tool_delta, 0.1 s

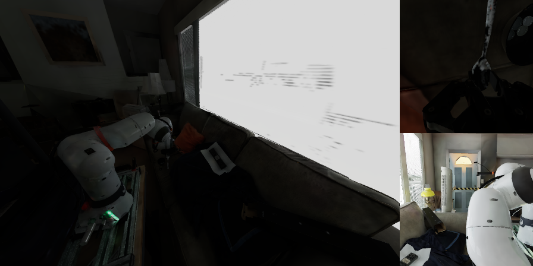R -359 838 1015, -12 98 18, -96 -7 -27, 38. Camera 794, 0 48 88, 100 0 0

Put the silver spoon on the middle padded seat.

R495500508500496499463
